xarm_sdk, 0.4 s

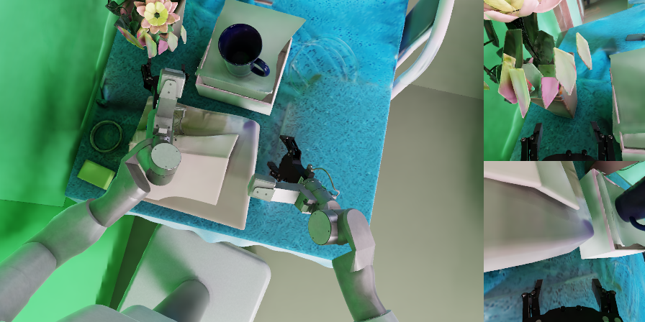R 505 -72 62, 48 62 -62, 80 -3 60, 70. L 572 251 134, 86 42 -30, 32 -89 -32, 70. Camera 304 -74 968, 16 8 -98, 41 -91 -1
right.set_servo_cartesian([505.1, -71.6, 62.2, 136.1, -30.7, 114.3])
right.set_gripper_position(850)
left.set_servo_cartesian([571.9, 250.6, 133.5, -132.4, -64.1, -24.8])
left.set_gripper_position(845)

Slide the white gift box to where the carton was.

right.set_servo_cartesian([561.4, -83.2, 65.9, 139.2, -40.1, 97.2])
left.set_servo_cartesian([586.2, 254.9, 121.0, -134.4, -59.2, -25.5])
left.set_gripper_position(850)
